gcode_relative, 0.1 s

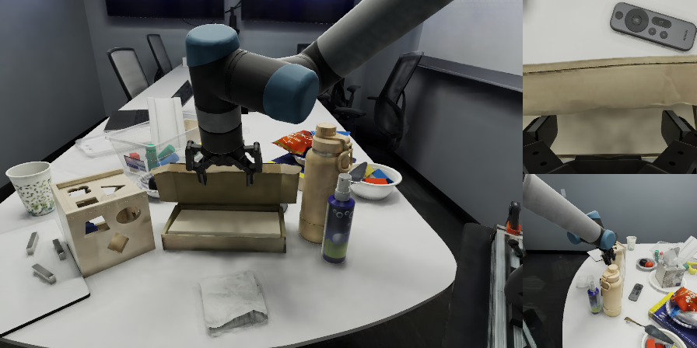R 577 115 144, 19 -30 -94, -83 -56 1, 85. Camera 192 551 437, 51 -75 -43, -82 -57 2

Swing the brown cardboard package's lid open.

G91 G1 X2.2 Y-3.6 Z1.4 A0.7 B0.6 C0.0 S84.9
